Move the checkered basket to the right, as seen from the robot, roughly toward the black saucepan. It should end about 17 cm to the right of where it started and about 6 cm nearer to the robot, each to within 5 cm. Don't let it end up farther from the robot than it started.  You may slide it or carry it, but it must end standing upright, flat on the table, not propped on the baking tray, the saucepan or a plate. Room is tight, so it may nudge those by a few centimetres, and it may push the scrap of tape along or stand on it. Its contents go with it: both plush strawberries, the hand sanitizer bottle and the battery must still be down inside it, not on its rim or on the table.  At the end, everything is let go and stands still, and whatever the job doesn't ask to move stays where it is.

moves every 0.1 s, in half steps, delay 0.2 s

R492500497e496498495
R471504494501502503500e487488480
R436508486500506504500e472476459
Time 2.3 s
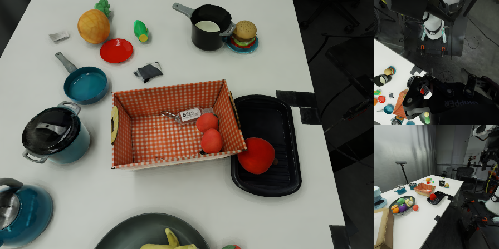C564 R638541287516598512551502414088e722471350

R390516480499508509500e449464430
R344524478500512512500e420452405
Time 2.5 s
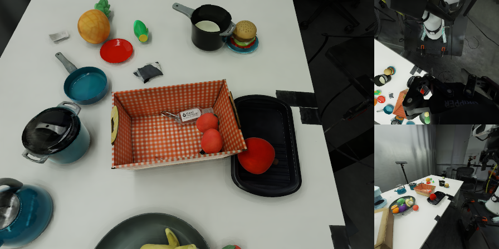C564 R635542285515598511549502413088e721470349

R304534481501510513500e387444387
R272550487500510512500e351444380
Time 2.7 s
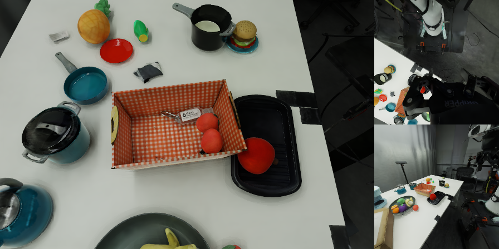C564 R624544284511599509546503411088e717467343

R247566497497510512500e318452388
R228584511494510510500e287466406
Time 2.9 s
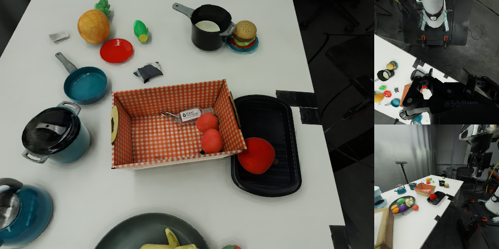C564 R609548284507599508542505410088e708463335

R300564509494506506500e331480439
R294576519490506505500e318496463
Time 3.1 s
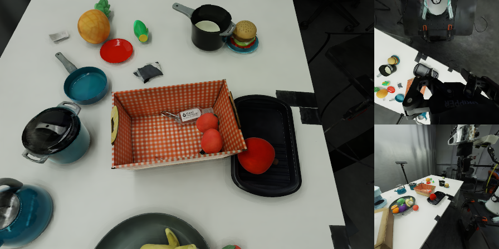C564 R591554285504600506539504408088e695461329

R278586533485508512500e307512487
R251602558479510518500e289530512
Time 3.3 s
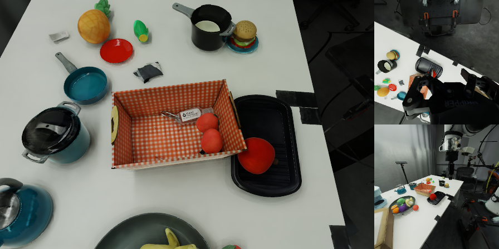C564 R577560287502600503537502407088e683460326

R310582551484508511500e335530514
R309594571481510512500e328546536
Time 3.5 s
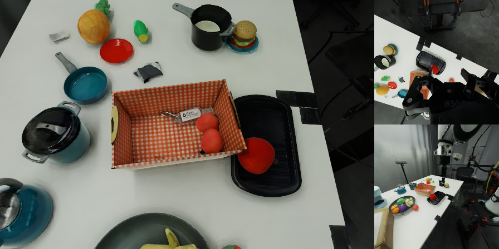C564 R561567291497600498533499406088e670461326

R303598584478512517500e332562565
R290602604472516522500e334578592
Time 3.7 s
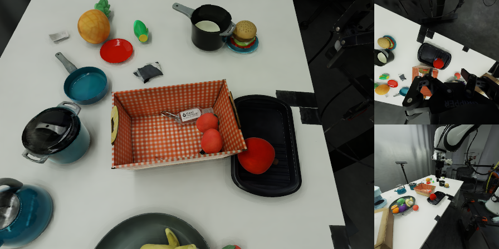C564 R552573295496600495531497405088e662463328

R293608623468520525500e342592613
R312604630468522525500e361600623
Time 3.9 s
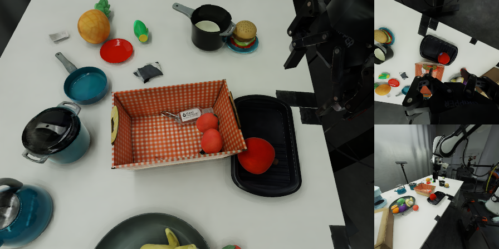C564 R534582305488599489526492404088e648469334

R337590624471522524500e387600620
R364570608475520525500e416592608
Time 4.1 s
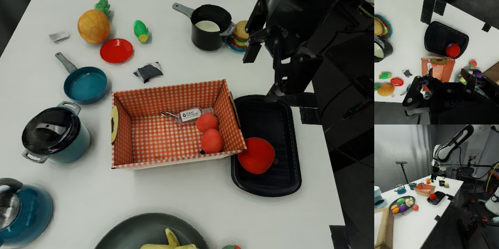C564 R522591317481597482520486403088e639475343

R393546584480516521500e443576587
R425524552487510518500e464554560
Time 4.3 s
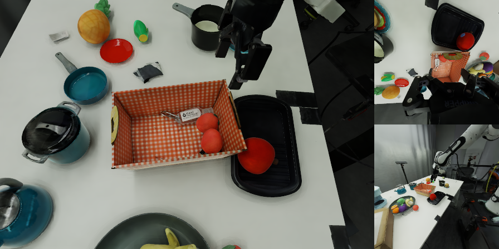C564 R515596324477595479515482403088e634480348

R450506523493504512500e480532535
R469494504496500507500
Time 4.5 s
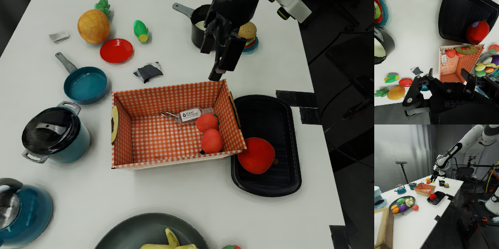C564 R509600330472593476512479403088e631484354

R479490496
R485490498
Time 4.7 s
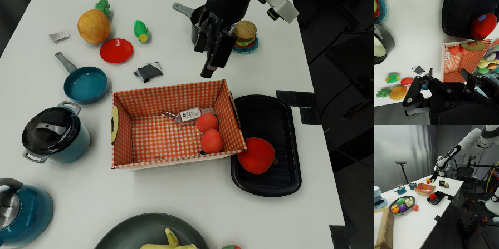C564 R507601331470592475511477403088e629486356

R489492503
R490496505
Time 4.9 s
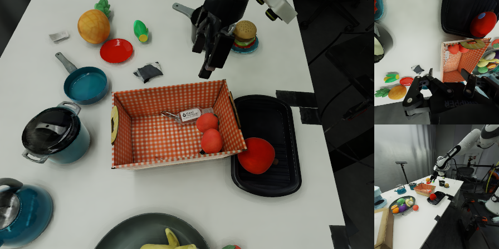C564 R507600330470592475512477403088e629486356

R491498506
R494500506
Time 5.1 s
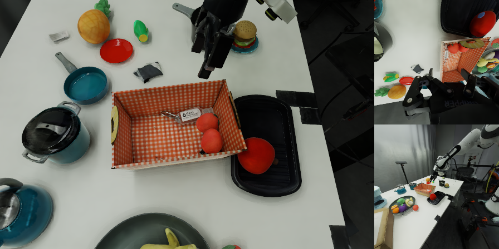C564 R506599330469592475512477403088e629486356

hold
hold
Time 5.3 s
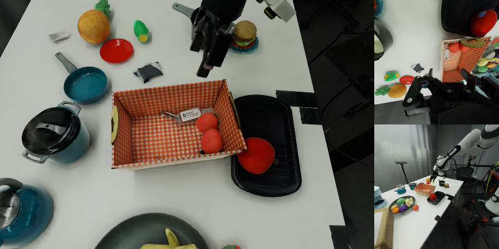C564 R506599331469592475512477403088e629487356

hold
hold
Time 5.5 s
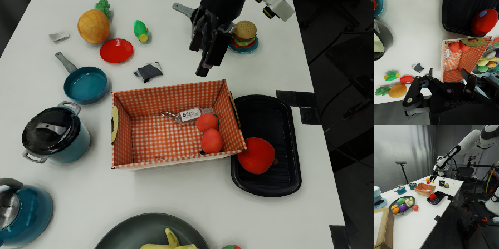C564 R505599331469592474512477403088e629487357

hold
hold
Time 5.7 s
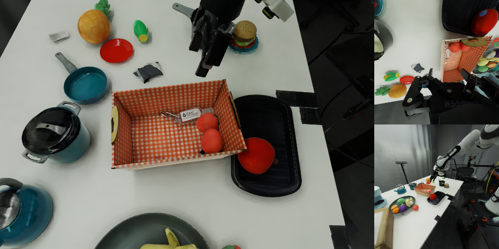C564 R505599331469592474513477403088e629487357

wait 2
R479520499500500500467
R457540497500500500467
R458540495500500500469
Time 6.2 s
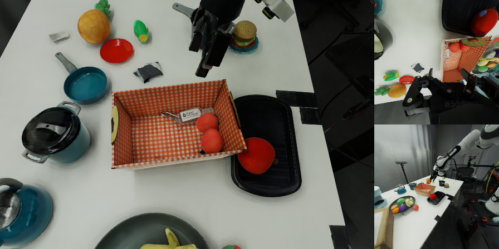C564 R505600331469591474513477404081e628488357

R457558490500500500479
R462564485501500498489
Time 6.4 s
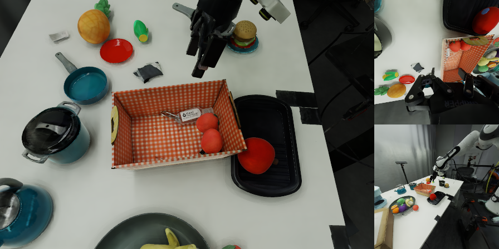C564 R502603331469591474514477404061e626491357

R465564485
R471546486
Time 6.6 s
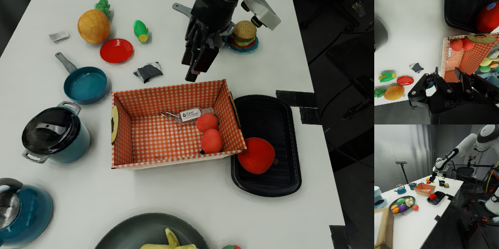C564 R501606330470591473514477404054e624494357

R474540488
R475532491
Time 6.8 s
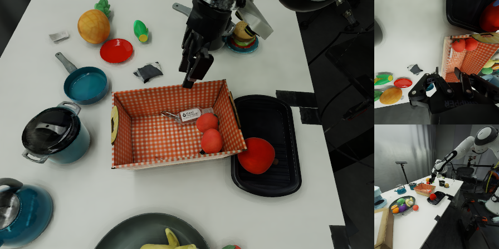C564 R499611328471592473515476404054e621497357

R478530493
R480528494
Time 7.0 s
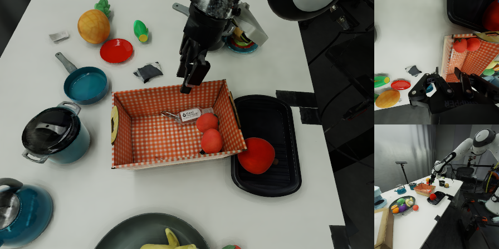C564 R498613328471592473515476404054e619499357

R480526494
R482524496
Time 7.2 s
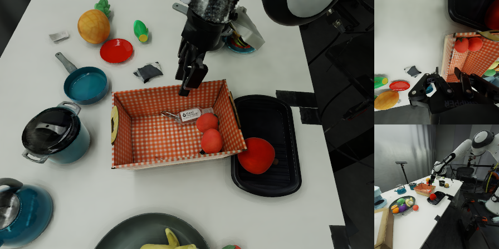C564 R497615327471592473515476404054e618501357

R482522496
R483522494
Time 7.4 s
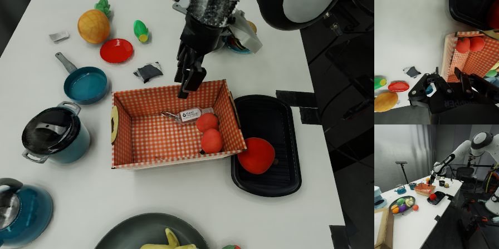C564 R497616327471592473515476404054e618502357

R484520495
R486514496
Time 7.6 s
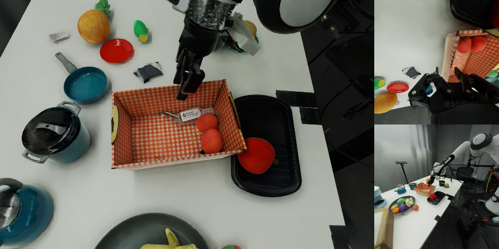C564 R496617327471592473515476404054e617503356

R489510498
R490506501503506502500
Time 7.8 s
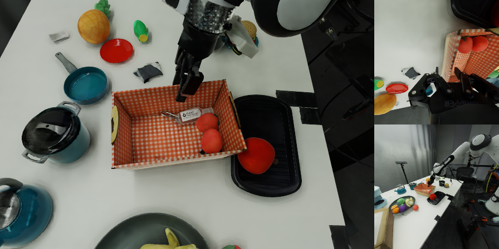C564 R496618326471592473516476404054e616504356

R490504501503506502500
R494504499
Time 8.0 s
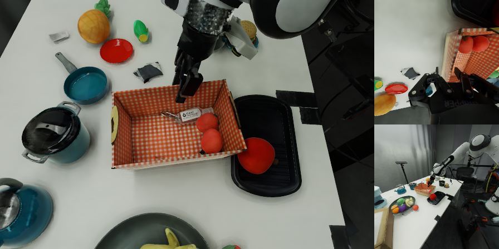C564 R495619327470592473515477404054e616504356

R497502498
hold
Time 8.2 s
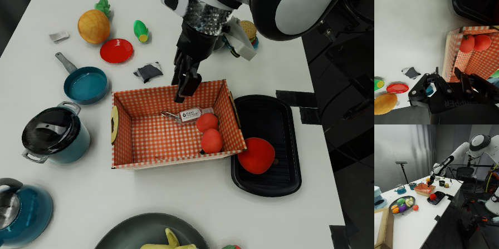C564 R495619326469592474514477404054e616504355

hold
hold
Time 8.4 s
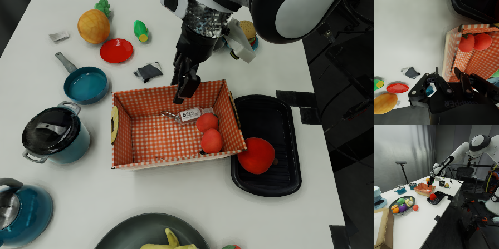C564 R494619326469592475513478403054e616504354

hold
hold
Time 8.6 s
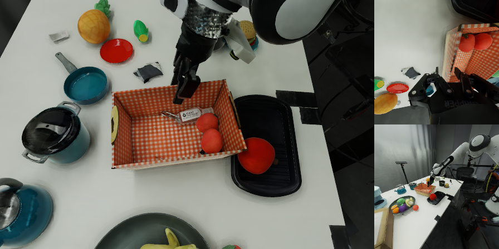C564 R494619326469592475513478403054e616504354

hold
hold
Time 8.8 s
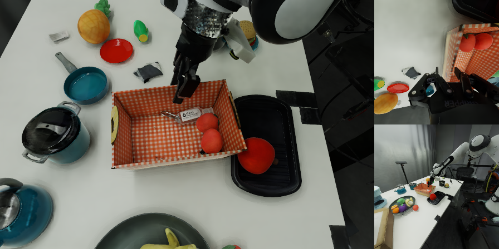C564 R494619326469592475513478403054e616504354

R501500498500498500460
R501500498500498500460
R501500498498498499460
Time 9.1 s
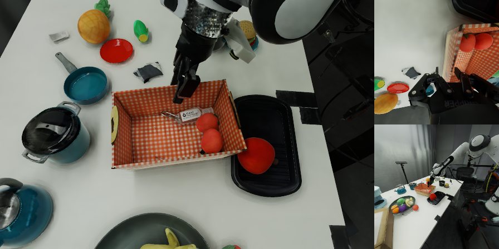C564 R494619326469592475513478403047e616504354

R501500498498500499460
R501498498498500499467
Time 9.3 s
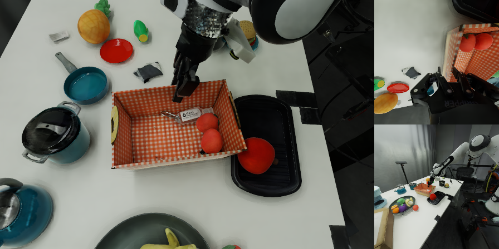C564 R494619326469592475513478403028e616504354

R501498498498500499477
R503488499498500499486
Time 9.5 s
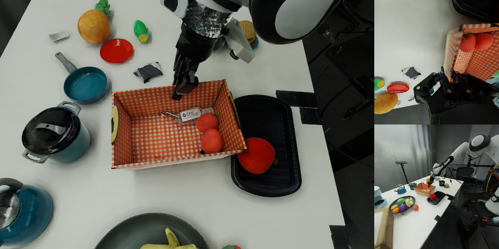C564 R494619326469592475513478403013e616504354

R502478501498500499494
R503472521498500499494
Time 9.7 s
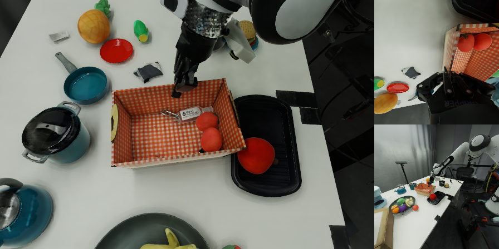C564 R494619326469592475513478403006e616504355

R505466541498498499494
R510466567
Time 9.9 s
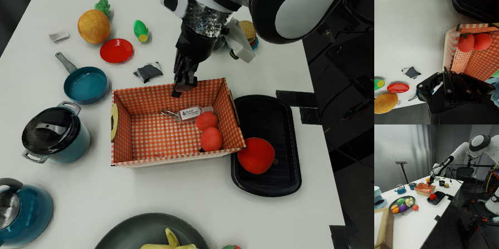C564 R494619327469592475513478403006e616504355

R514470587
R515474573
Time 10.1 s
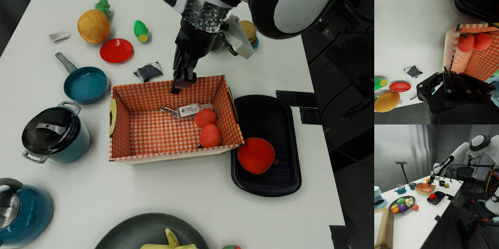C564 R494617331468591475513478403005e617504357

R516478572
R517480570
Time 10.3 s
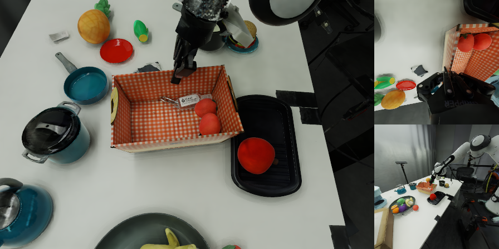C564 R494617339468591475512478403005e618504360

R516480569
R519482576
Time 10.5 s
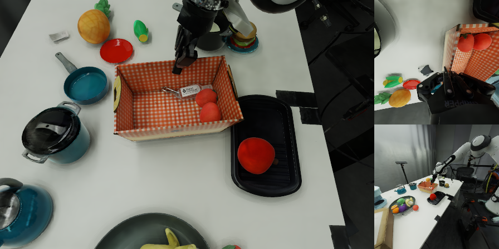C564 R495617345468592475513478403005e619504363

R521482579
R520484577
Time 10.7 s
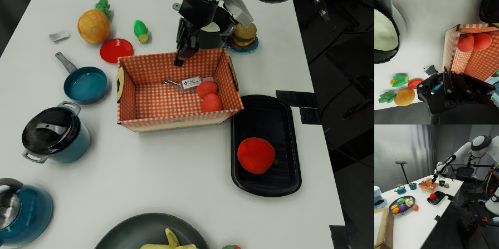C564 R496616353469592476513479403005e621504366

R527484566
R529484551
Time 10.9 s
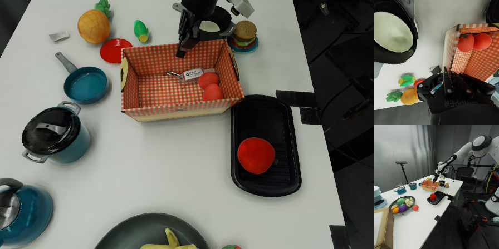C564 R498616359469592476513479403005e622503368

R530486535
R530486524
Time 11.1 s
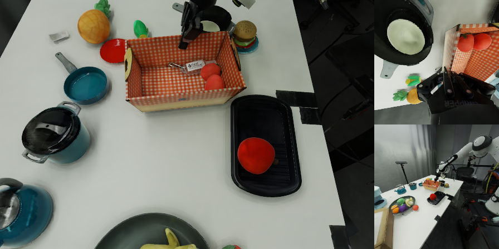C564 R499616365469592476512479403005e623503371

R527488510
R532488499
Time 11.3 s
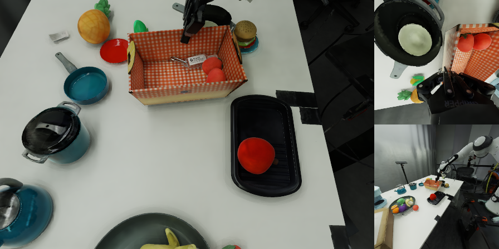C564 R500616369468592476512479403005e625503373

R533488492
R535488489
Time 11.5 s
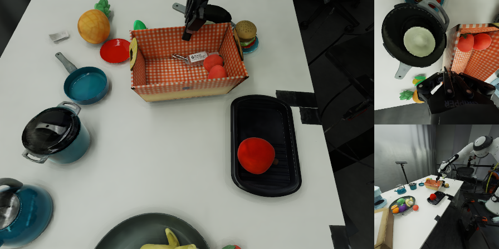C564 R501616370469592476513479403005e625503373

R537484490
R538482493
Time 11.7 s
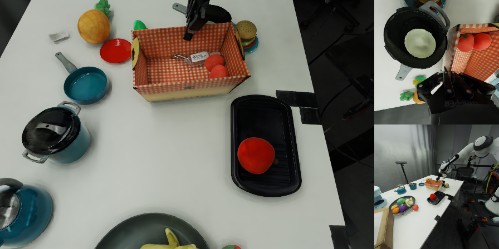C564 R502617370469592475513478403005e626503374

R539480494
R536480495
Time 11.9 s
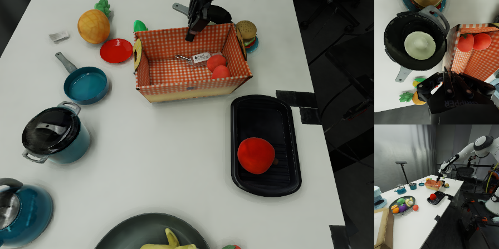C564 R503617370469592474513477403005e626503374

R530480493
R523480493
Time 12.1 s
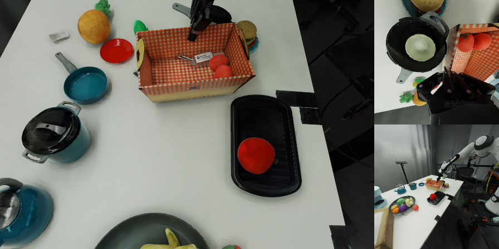C564 R505617370470592474513477404005e627502375

R517480492
R515480491
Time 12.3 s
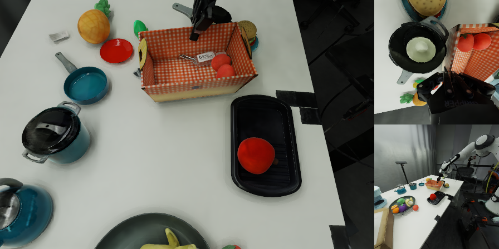C564 R506616370470592474513477404005e628501375

R514484492
R512488496
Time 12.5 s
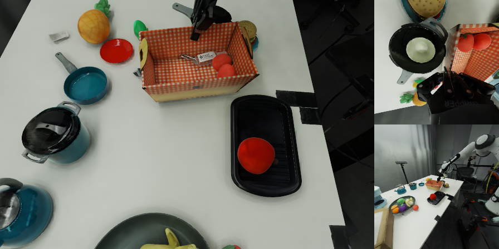C564 R507615369470592474514477404005e629500374

R507494500
hold
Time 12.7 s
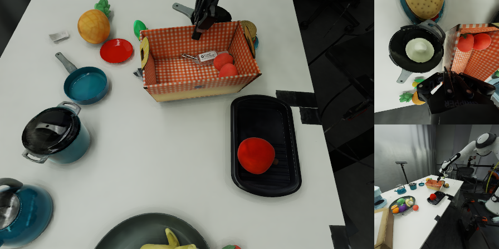C564 R508614369470592474514477404005e629498374

hold
R496504500
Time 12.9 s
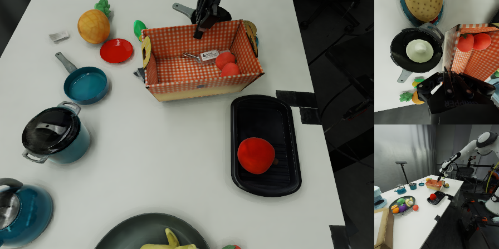C564 R508614369470592474514477404005e630498374

R496504500
R494504499
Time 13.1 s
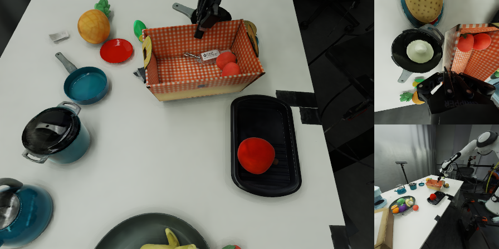C564 R509614369470592474514477404005e630498374

R494502499
R494502499
R496502500
R496504500
R496504500
R496510500
R496516500
R494520501
R494520501
R494520501
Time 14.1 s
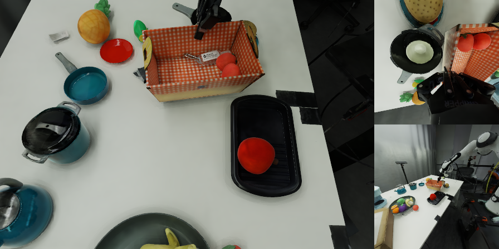C564 R509615369470592474514477404005e629498374

R493520503
R494518506
